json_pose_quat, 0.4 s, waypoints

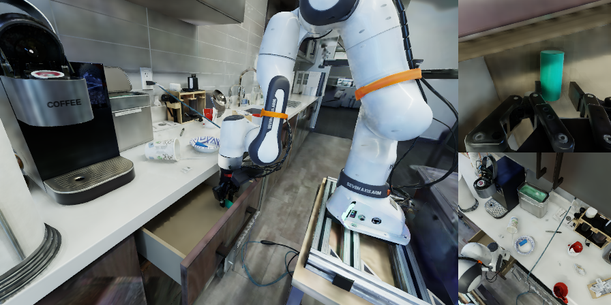R 399 135 -148, 0 0 -100, 23 97 0, 41. Camera 103 649 334, 46 -79 -41, -84 -53 7
{"arm": {"position": [0.399, 0.135, -0.148], "rotation": [0.001, -0.115, -0.993, -0.002], "gripper": 0.041}}

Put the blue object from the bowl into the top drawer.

{"arm": {"position": [0.401, 0.134, 0.006], "rotation": [0.000, -0.114, -0.993, -0.002]}}
